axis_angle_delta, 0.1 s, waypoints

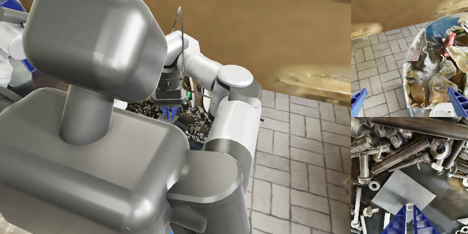R 399 12 18, -1 0 -100, 39 -92 0, 11. L 438 317 201, 78 -22 -58, -25 -97 3, 103. Camera -172 -220 773, 59 22 -78, 35 -94 0

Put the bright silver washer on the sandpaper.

right position: 0.0 0.0 -0.2; rotation: -0.04 -0.99 0.14 0.1; gripper: 0.0
